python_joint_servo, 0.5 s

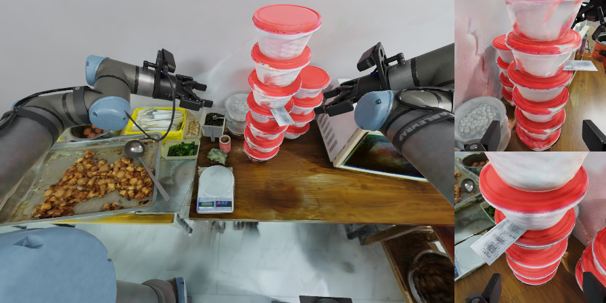R joints -89 -88 -102 -50 128 -46, 563 -268 390, 40 62 -67, 84 -55 0, 88. L joints -74 -92 -102 -67 27 81, 591 83 394, 29 -85 -43, -95 -32 0, 88. Camera 80 -4 767, 60 4 -80, 4 -100 -2
right.servo_j([-1.557, -1.534, -1.788, -0.874, 2.228, -0.812])
right.gripper.move(0.088)
left.servo_j([-1.298, -1.605, -1.785, -1.173, 0.477, 1.406])
left.gripper.move(0.088)

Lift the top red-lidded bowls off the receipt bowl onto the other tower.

right.servo_j([-1.569, -1.606, -1.724, -0.913, 2.304, -0.911])
left.servo_j([-1.341, -1.706, -1.690, -1.287, 0.412, 1.543])
